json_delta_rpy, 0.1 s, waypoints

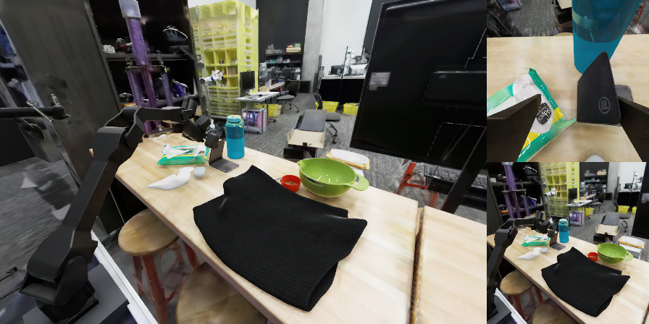R 603 221 108, 71 7 -70, 1 -100 -9, 86. Camera 48 -406 434, 70 54 -46, 60 -80 -2

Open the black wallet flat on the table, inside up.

{"arm": {"position": {"x": 1.3, "y": -1.1, "z": 0.7}, "rotation": {"roll": -1.9, "pitch": -0.2, "yaw": 0.6}, "grip": 0.47}}
